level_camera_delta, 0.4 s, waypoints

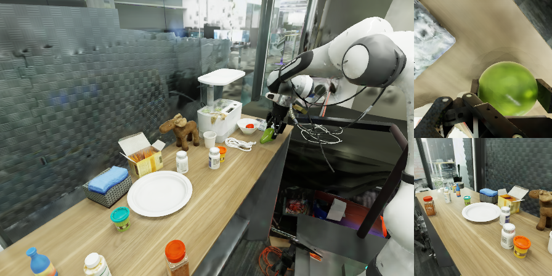R 318 497 911, -22 97 -4, 19 0 -98, 63. Camera 530, 0 49 87, 100 0 0

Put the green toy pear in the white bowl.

R494396504501505500460
